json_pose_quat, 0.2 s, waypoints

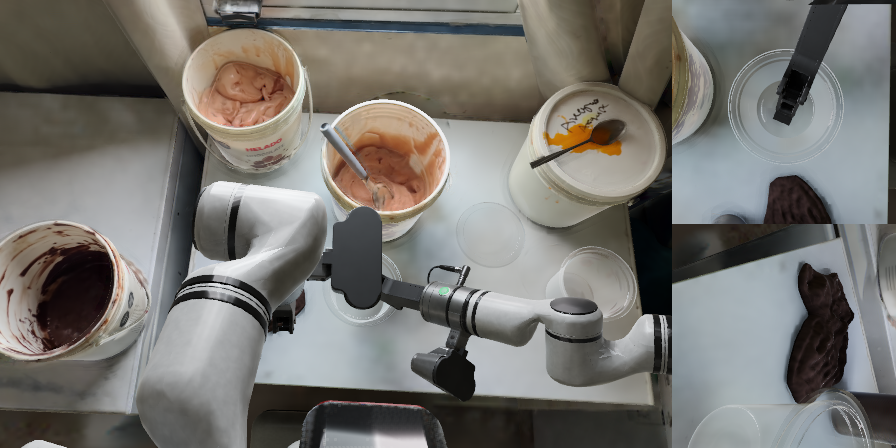R 297 0 121, 29 69 -66, 26 61 75, 0. L 244 94 231, 0 0 -100, -100 -1 0, 33. Camera 127 29 907, 32 1 -95, 3 -100 0
{"right": {"position": [0.297, 0.000, 0.121], "rotation": [0.080, 0.184, 0.893, 0.403], "gripper": 0.000}, "left": {"position": [0.244, 0.094, 0.231], "rotation": [0.002, 0.709, -0.705, -0.001], "gripper": 0.033}}

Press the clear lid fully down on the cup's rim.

{"right": {"position": [0.287, -0.026, 0.162], "rotation": [0.081, 0.187, 0.894, 0.399], "gripper": 0.040}, "left": {"rotation": [0.002, 0.709, -0.705, 0.000], "gripper": 0.032}}
